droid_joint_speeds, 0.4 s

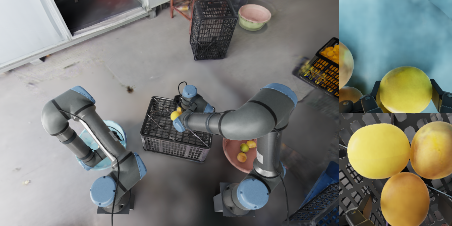R joints -48 -117 -115 -39 90 -8, 489 -64 322, 0 0 -100, 75 -66 0, 87. L joints -46 -157 -131 18 90 83, 358 481 45, 0 0 -100, -65 -76 0, 65. Camera -109 44 1409, 51 0 -86, 2 -100 1

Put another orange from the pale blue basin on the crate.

[0.00, 0.05, 0.02, -0.07, 0.01, 0.00, 0.00, 0.00, 0.08, -0.04, -0.04, 0.00, 0.00, 0.71]
